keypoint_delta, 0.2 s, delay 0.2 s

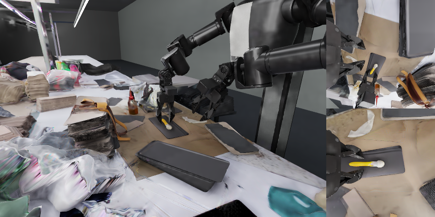R 10 398 961, 0 100 0, -97 0 -26, 42. L 151 298 784, -37 85 38, -59 -53 61, 42. Camera 411, 0 32 95, 100 0 0

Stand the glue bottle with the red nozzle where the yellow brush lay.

R501493500504500501495500499 L501500500498497504503502499
